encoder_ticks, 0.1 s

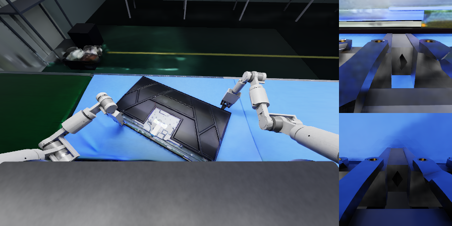R joints 131 -76 -67 -48 4 91 20, 650 -453 22, 2 0 -100, -47 -89 -1, 0. L joints 67 83 -62 -86 -19 99 -16, 494 378 19, 2 8 -100, -50 -86 -8, 0. Torso joints 65. Base. Camera 108 -1 841, 51 0 -86, 0 -100 0
3540,1185,1284,1498,2091,3087,2274,0,2809,2989,1346,1073,1831,3174,1864,0,65,0,0,2048

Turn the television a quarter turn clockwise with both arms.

3530,1185,1287,1485,2095,3096,2275,0,2798,2987,1347,1086,1826,3167,1873,0,65,0,0,2048
